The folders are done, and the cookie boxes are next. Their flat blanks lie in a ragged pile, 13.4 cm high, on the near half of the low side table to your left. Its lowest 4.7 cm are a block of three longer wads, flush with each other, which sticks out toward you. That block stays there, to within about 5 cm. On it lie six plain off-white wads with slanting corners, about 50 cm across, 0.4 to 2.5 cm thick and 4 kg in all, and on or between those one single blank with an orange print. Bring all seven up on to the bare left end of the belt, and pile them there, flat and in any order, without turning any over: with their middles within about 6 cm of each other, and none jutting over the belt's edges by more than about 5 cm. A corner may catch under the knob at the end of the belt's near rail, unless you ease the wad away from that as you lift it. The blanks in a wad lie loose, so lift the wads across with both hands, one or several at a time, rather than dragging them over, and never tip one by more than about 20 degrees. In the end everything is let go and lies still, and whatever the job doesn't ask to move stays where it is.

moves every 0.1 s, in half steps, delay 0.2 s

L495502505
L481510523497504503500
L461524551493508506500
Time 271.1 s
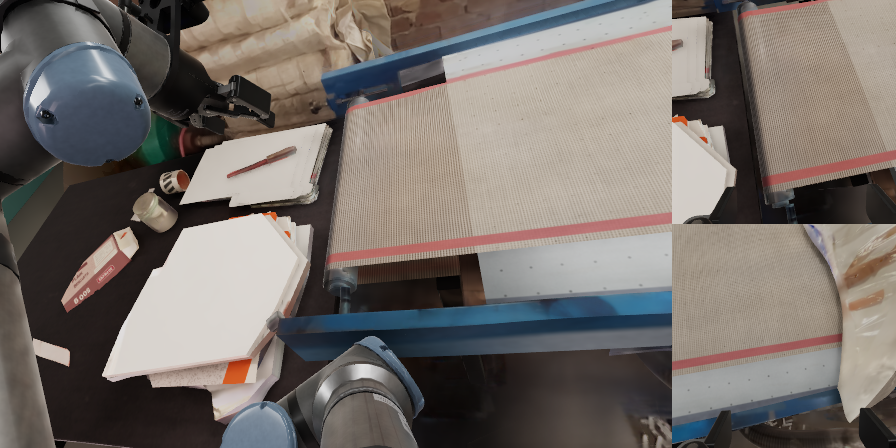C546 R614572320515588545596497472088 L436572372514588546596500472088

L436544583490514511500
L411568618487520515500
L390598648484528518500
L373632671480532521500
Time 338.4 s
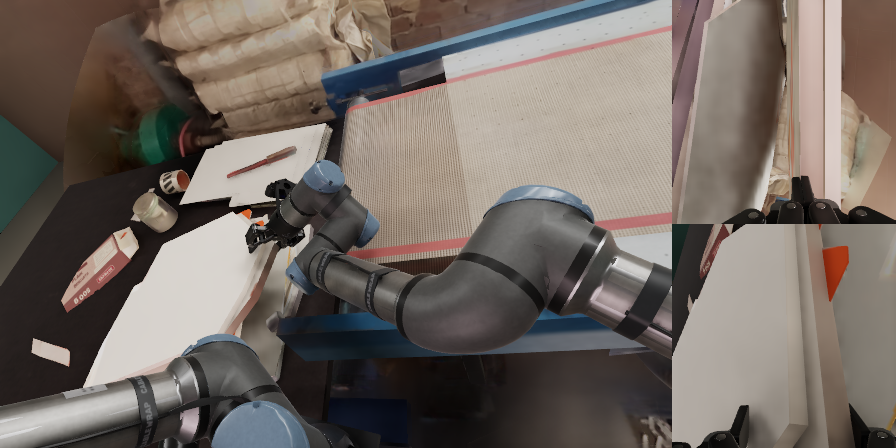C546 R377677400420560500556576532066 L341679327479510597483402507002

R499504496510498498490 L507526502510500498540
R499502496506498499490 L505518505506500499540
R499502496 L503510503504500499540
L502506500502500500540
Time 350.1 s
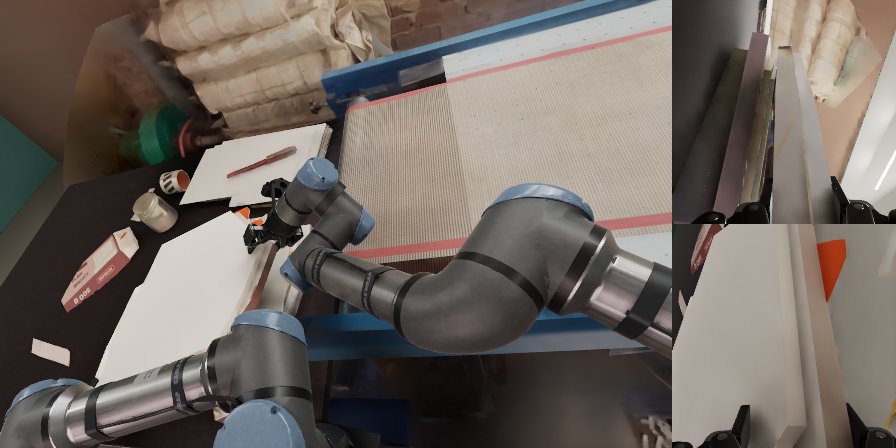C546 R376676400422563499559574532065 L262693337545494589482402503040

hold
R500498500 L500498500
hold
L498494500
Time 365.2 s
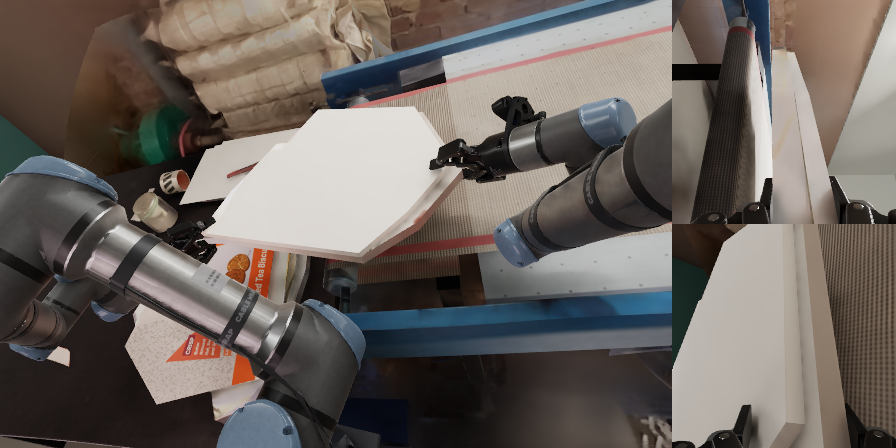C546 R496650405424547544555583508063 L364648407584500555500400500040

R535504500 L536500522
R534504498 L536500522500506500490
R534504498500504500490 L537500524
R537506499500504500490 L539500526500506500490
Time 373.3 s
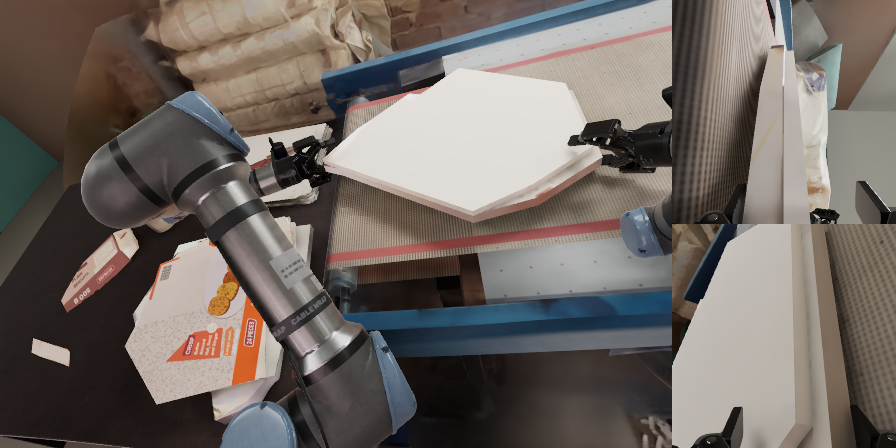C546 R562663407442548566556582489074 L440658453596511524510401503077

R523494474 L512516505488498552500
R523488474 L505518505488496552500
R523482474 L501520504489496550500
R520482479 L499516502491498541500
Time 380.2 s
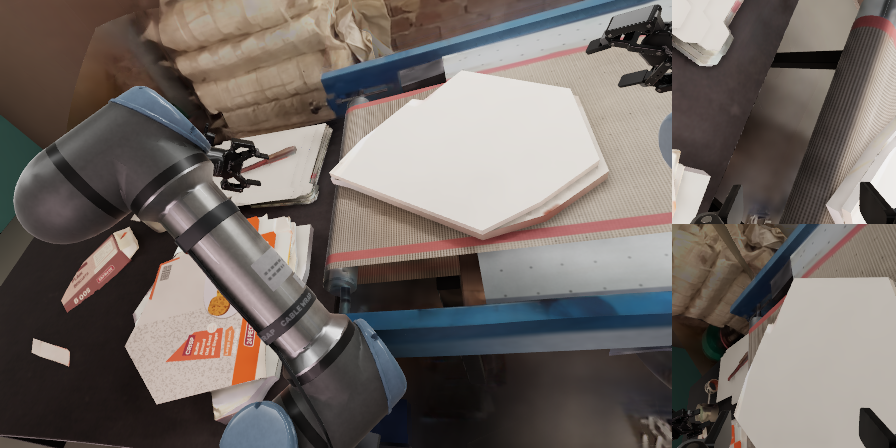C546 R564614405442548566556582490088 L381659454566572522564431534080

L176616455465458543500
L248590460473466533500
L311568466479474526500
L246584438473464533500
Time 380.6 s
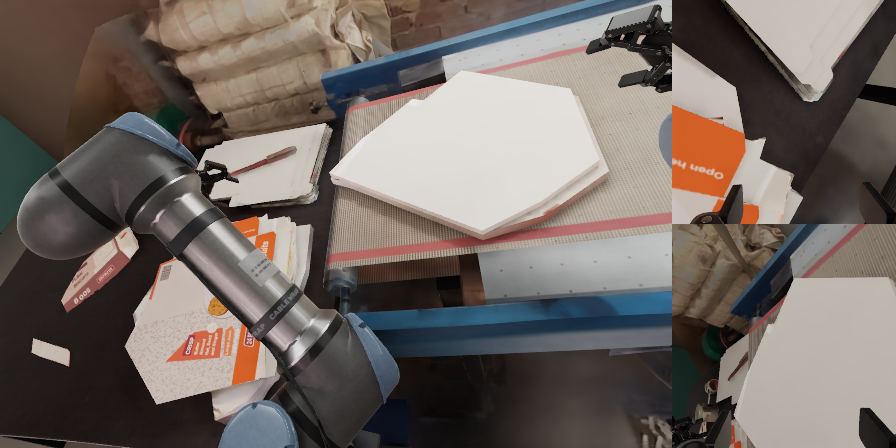C546 R564614405442548566556582490088 L348671452550584520568447550080

L302566449479472526500
L213590409470456538500
L272572423476464530500
L213586386470454538500
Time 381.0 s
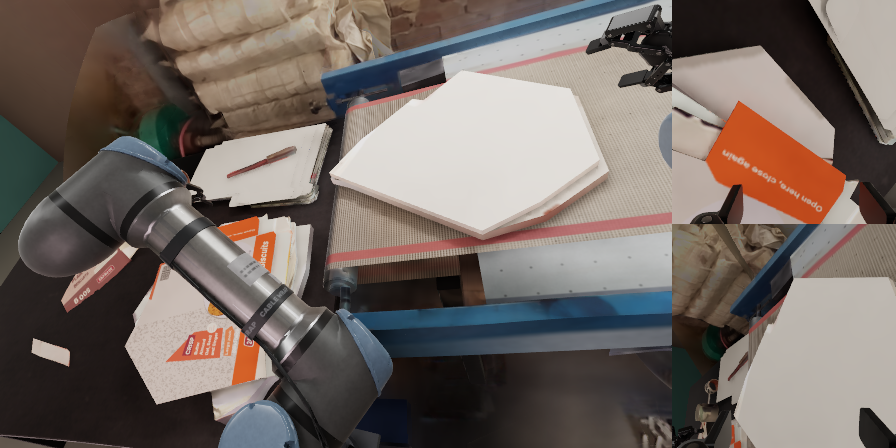C546 R564614405442548566556582490088 L320680446537592517567461564080

L282566409476464530500
L246572378472456536500
L312554403479466526500
L295556383476460530500
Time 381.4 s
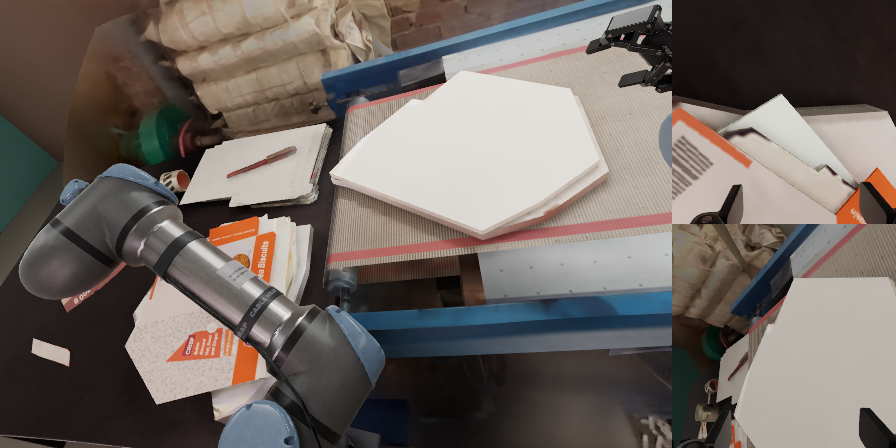C546 R564614405442548566556582490088 L289688435520597512559479578080

L304552381478462528500
L334544394481466525500
L382532420486476518500
L428522449492484510500
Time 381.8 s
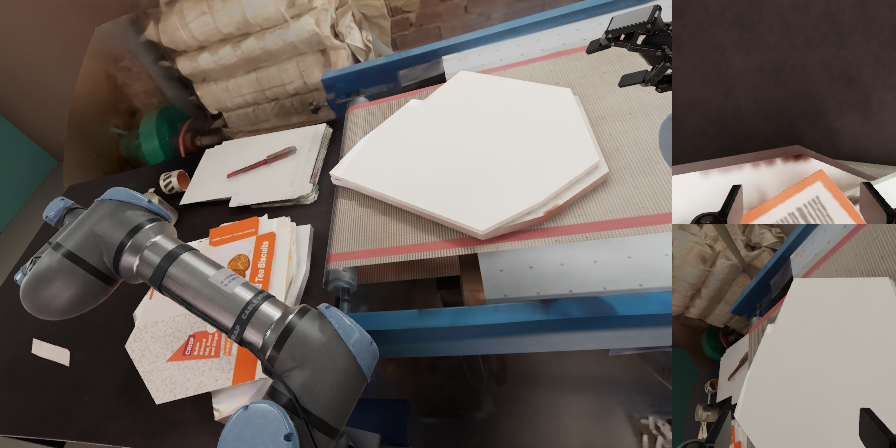C546 R564614405442548566556582490088 L265694422507600504548493588080

L464514472495492505500
L484510485
L494508491
L497508495
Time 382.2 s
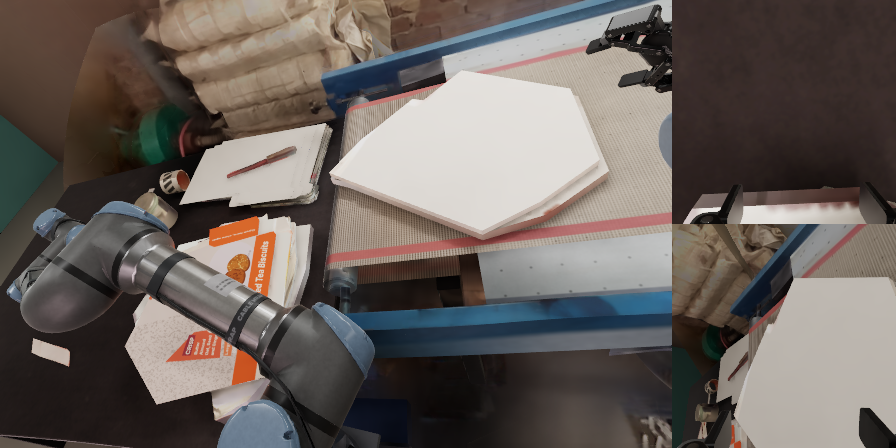C546 R564614405442548566556582490088 L253697415500600500541499591080

L499508496
L500506498
hold
hold
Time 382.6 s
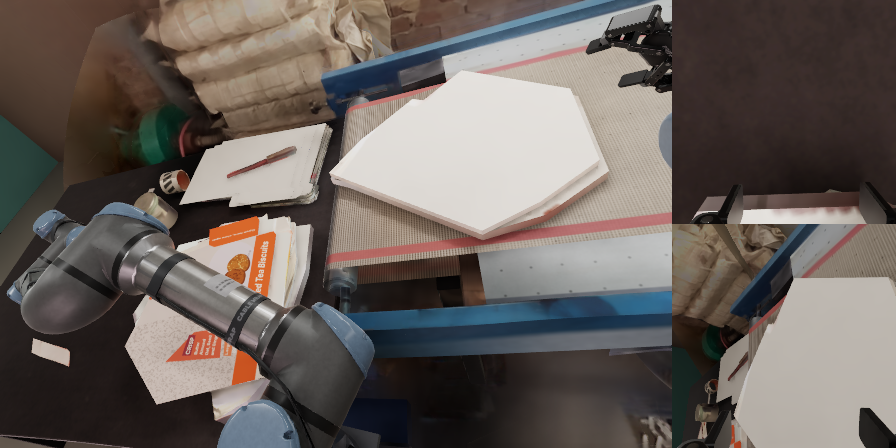C546 R564614405442548566556582490088 L253698414500600500540500592080

hold
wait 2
L503510503500500500507
L505522505500498500507
L508532506500498500507
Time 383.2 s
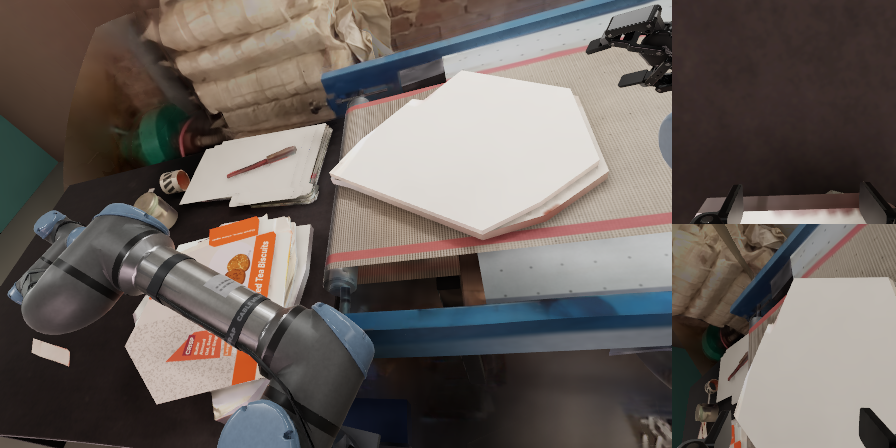C546 R564614405442548566556582490088 L253698414500600500540500592080

L510542506500498500507
L510546508
L511550503
L511550502
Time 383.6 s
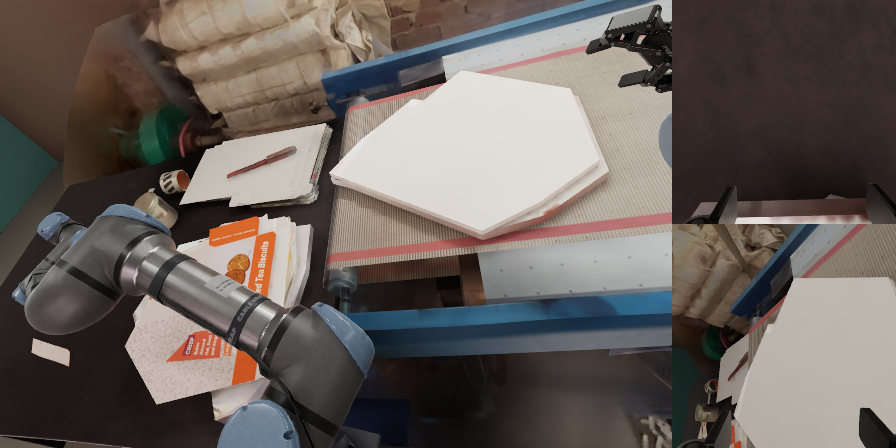C546 R564614405442548566556582490088 L253701415500600500540500592087

L512552499
L510544500
L516540496
L521534493
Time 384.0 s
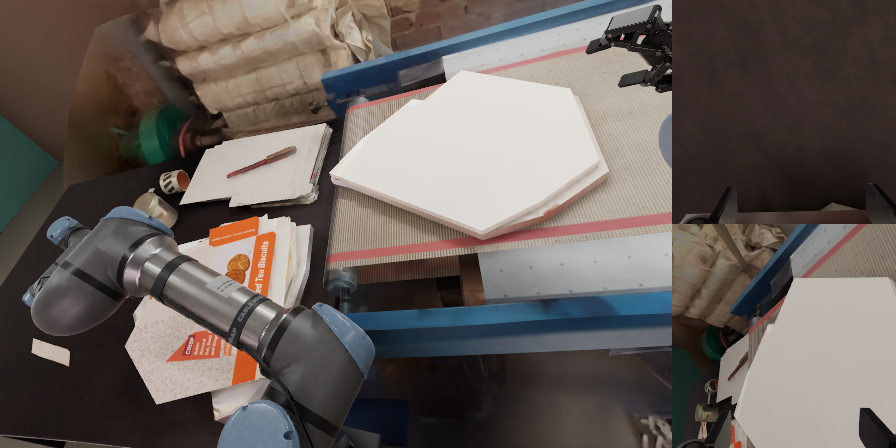C546 R564614405442548566556582490088 L254707415500600500539500592087

L530524489
L537516485
L530502489
L534498488
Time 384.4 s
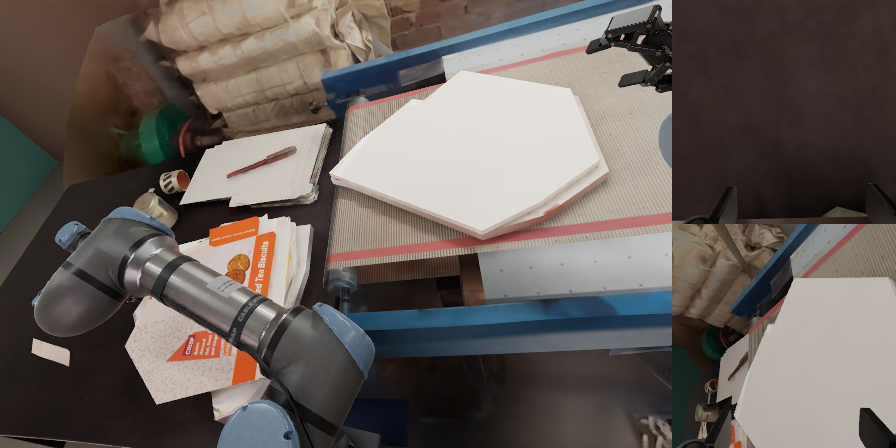C546 R564614405442548566556582490088 L256712414500600500539500592087

L538498487
L540500486
L544498485
L545498483
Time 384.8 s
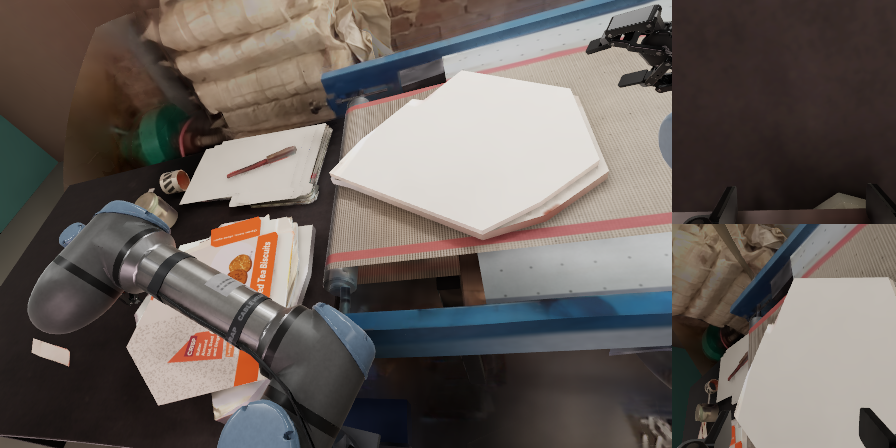C546 R564614405442548566556582490088 L260712412500600500539500592087

L547500482
L540500486
L542500486
L544498485
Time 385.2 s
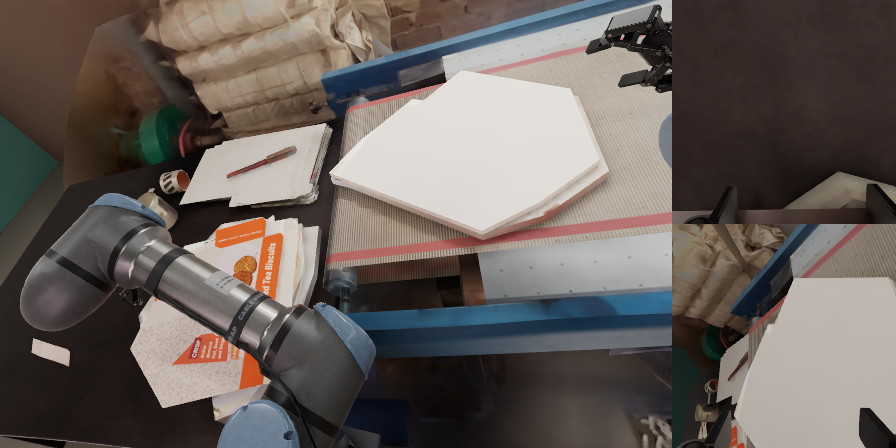C546 R564614405442548566556582490088 L265712410500600500539500592087

L542498486
L540498486
L536498487
L521490493
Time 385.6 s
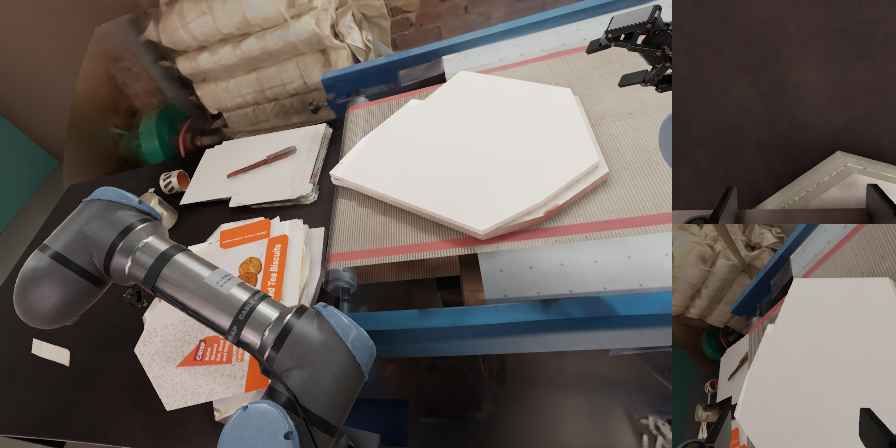C546 R564614405442548566556582490088 L269712408500600500539500592087

L510482498
L502452501
L499422502
L499382494
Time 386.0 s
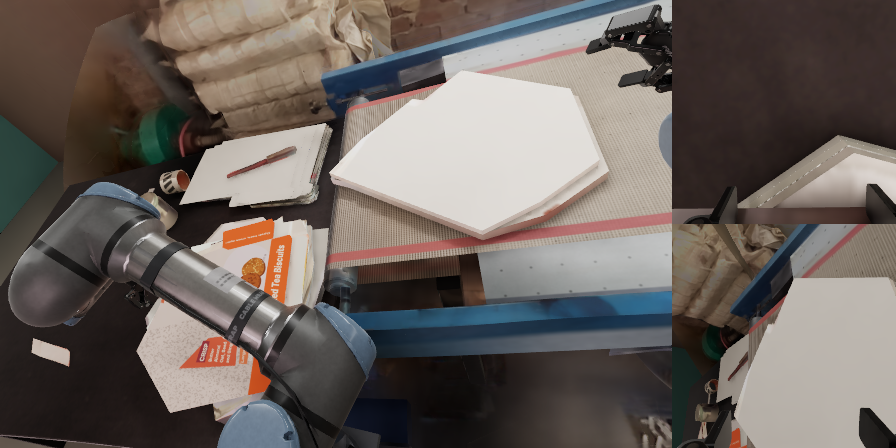C546 R564614405442548566556582490088 L272711407500600500539500592087

L497350486
L500334467
L506330447
L507370453
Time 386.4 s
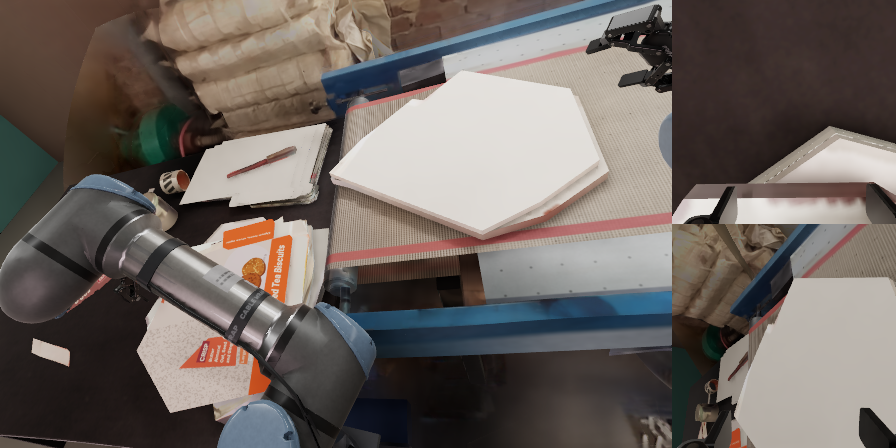C546 R564614405442548566556582490088 L272699407500600500539500592087

L506410464
L505448478
L503474489
L501488496
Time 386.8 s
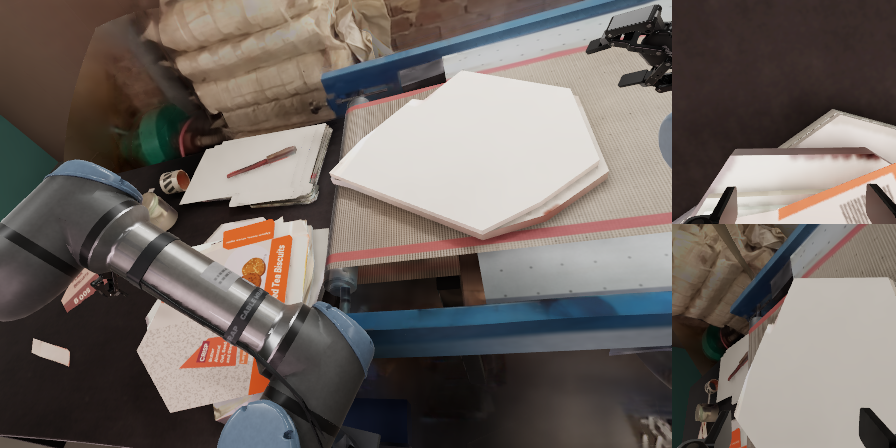C546 R564614405442548566556582490088 L272683402500600500539500592087

hold
L499506502
L499510504
L499510504
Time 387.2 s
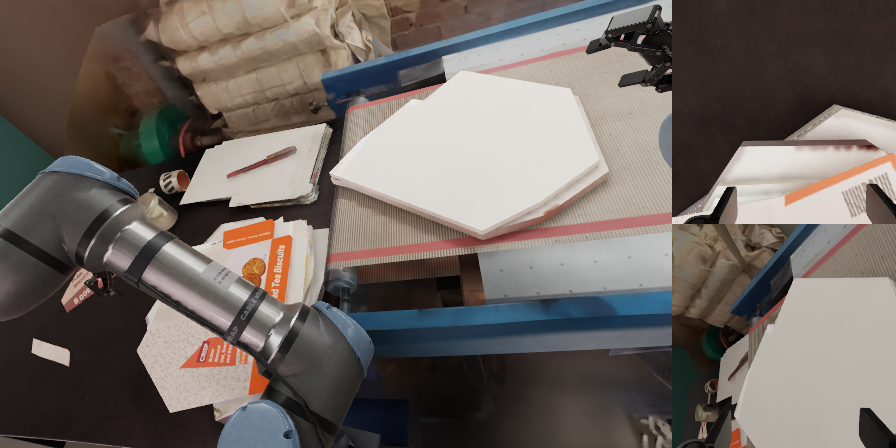C546 R564614405442548566556582490088 L272679400500600500539500592087

L499510504
L499508504
L499504502
hold
hold
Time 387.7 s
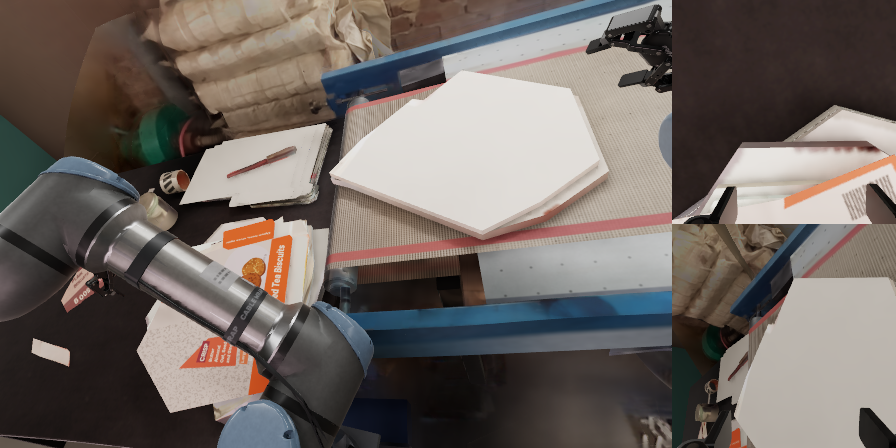C546 R564614405442548566556582490088 L272680401500600500539500592087

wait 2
L500508502
L498520507
L496532509
L495542514
L495544514
L495546514
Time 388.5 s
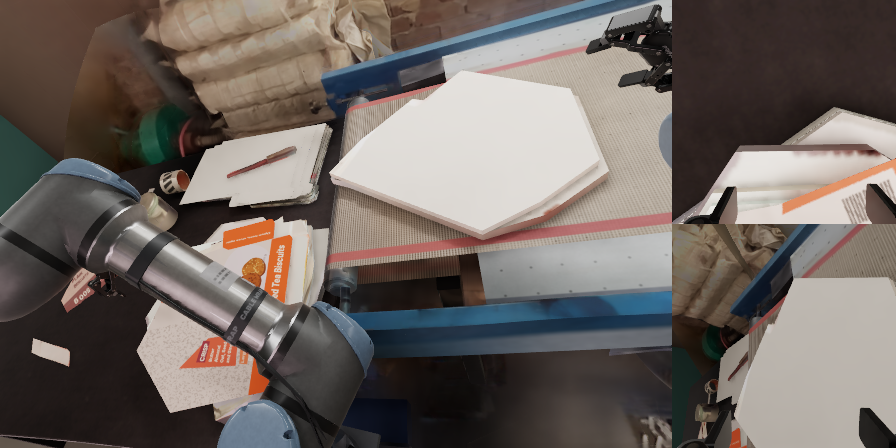C546 R564614405442548566556582490088 L272682401500600500539500592087

L495548514
L495546514
L493546514
L492546516
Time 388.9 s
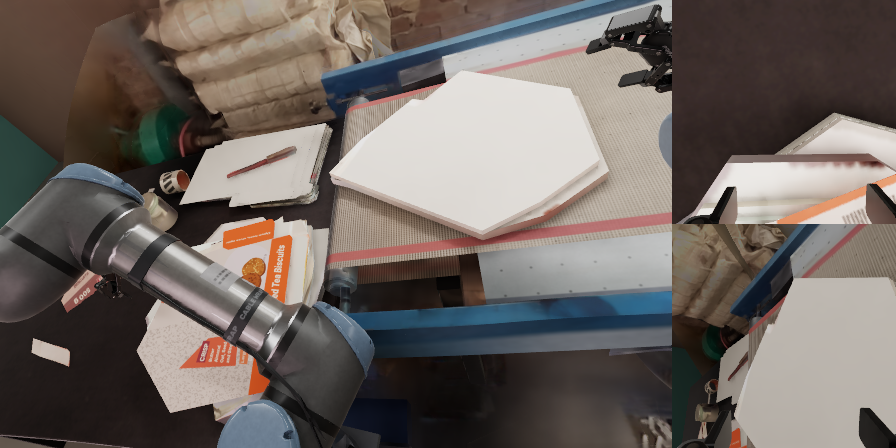C546 R564614405442548566556582490088 L271688403500600500539500592087

L492546516
L490546519
L490546519
L490546519
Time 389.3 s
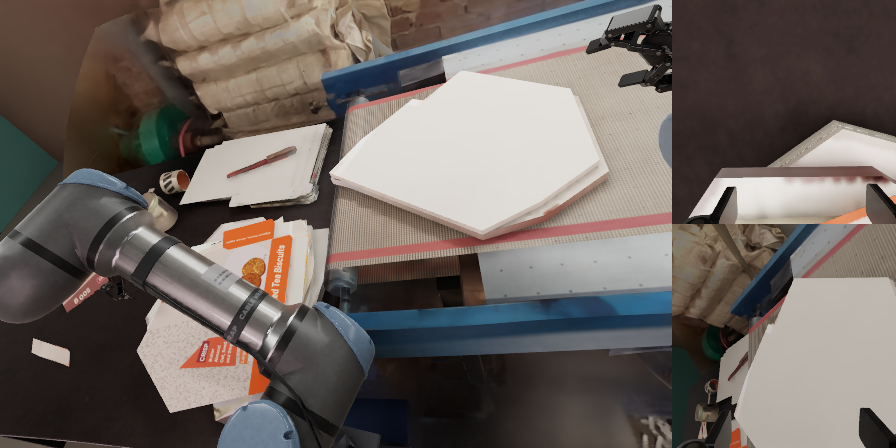C546 R564614405442548566556582490088 L270693405500600500539500592087

L490546519
L491540514
L495540512
L500542508
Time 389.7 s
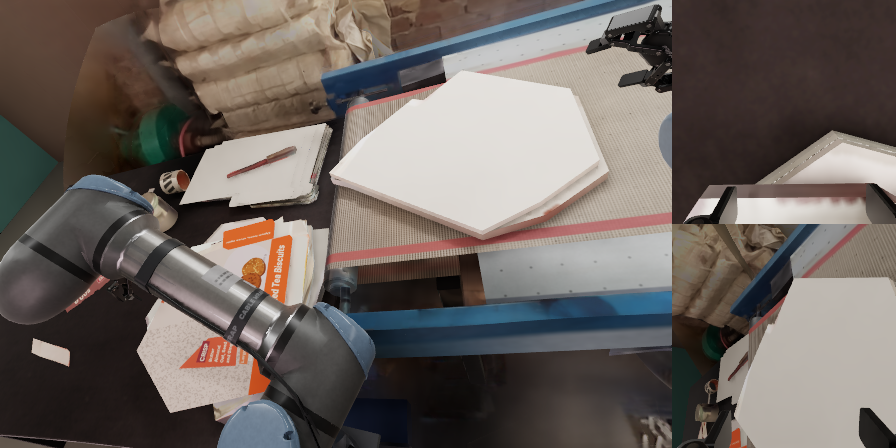C546 R564614405442548566556582490088 L269699407500600500539500592087

L503546505
L505548505
L507550504
L507542504
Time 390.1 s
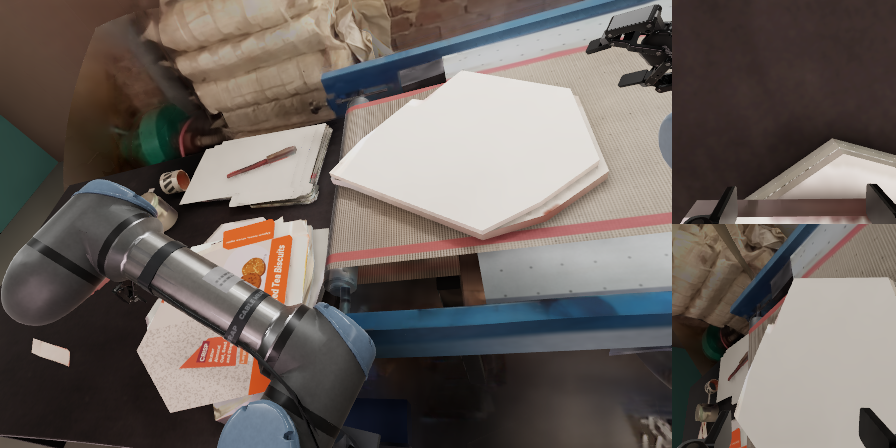C546 R564614405442548566556582490088 L269704408500600500539500592087

L512540499
L519538495
L528530489
L536520485
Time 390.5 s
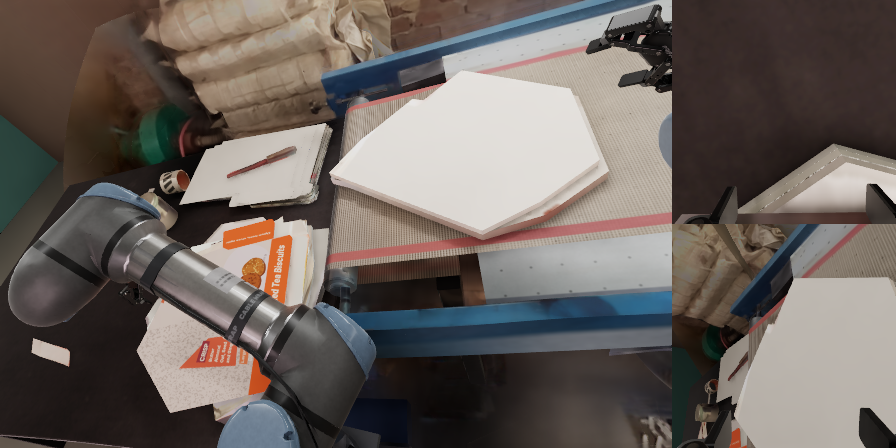C546 R564614405442548566556582490088 L269708409500600500539500592087

L537512483
L535502483
L528500487
L522500490
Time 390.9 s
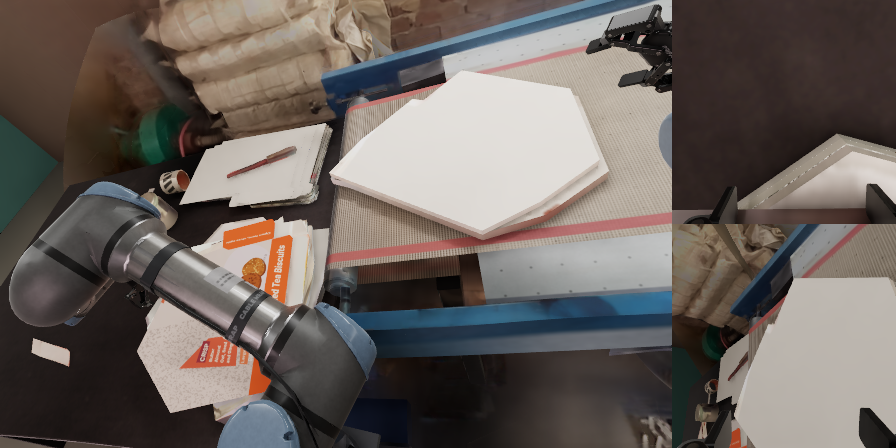C546 R564614405442548566556582490088 L273712407500600500539500592087

L509494496
L500484500
L498454500
L497422503
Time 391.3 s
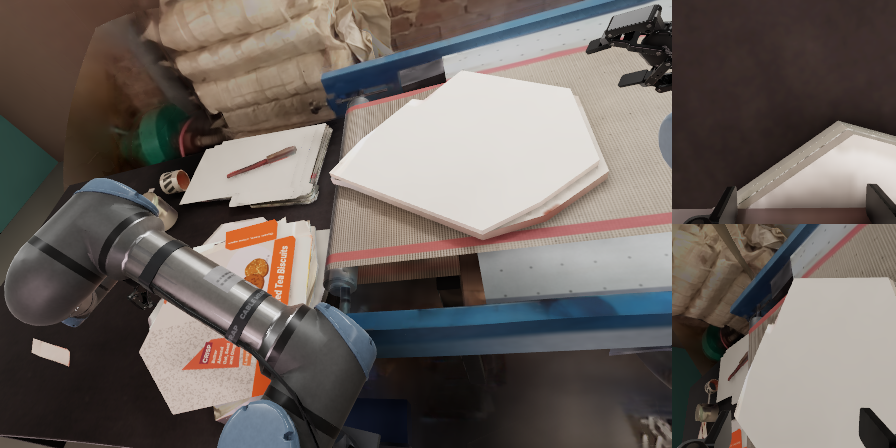C546 R564614405442548566556582490088 L275711406500600500539500592087

L493380496
L491352488
L492336469
L493330452
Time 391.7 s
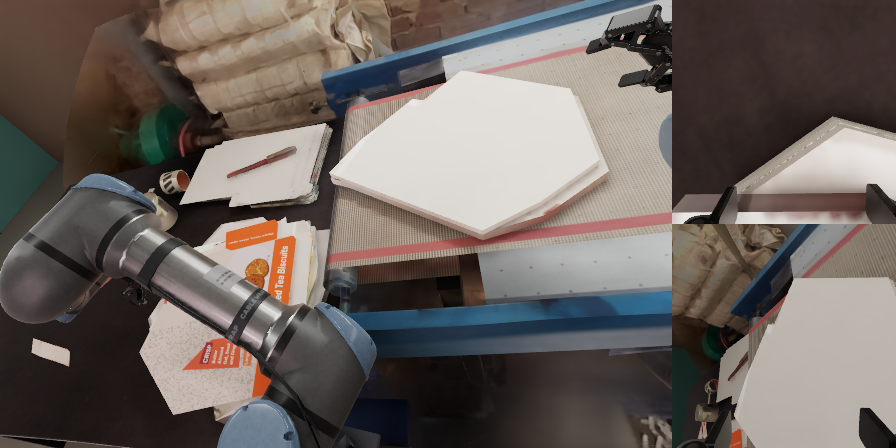C546 R564614405442548566556582490088 L275704406500600500539500592087

L496370458
L500412467
L501448479
L501474487
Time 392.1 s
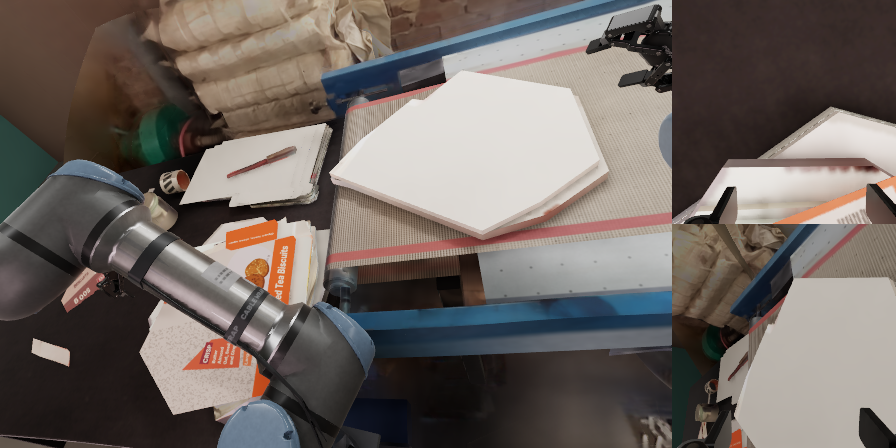C546 R564614405442548566556582490088 L274685402500600500539500592087

L501486494
L501492496
L501496498
hold
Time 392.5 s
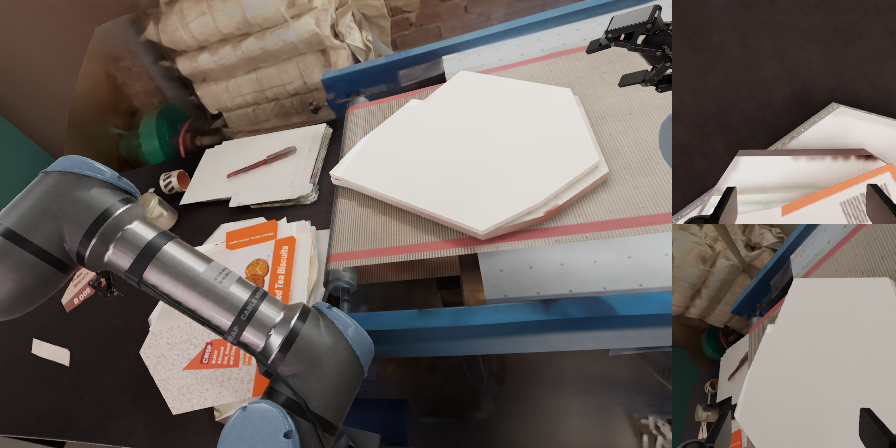C546 R564614405442548566556582490088 L274681401500600500539500592087

hold
hold
hold
R488500501 L507500494504498499484
R476502502498498500500 L513498487506498499484
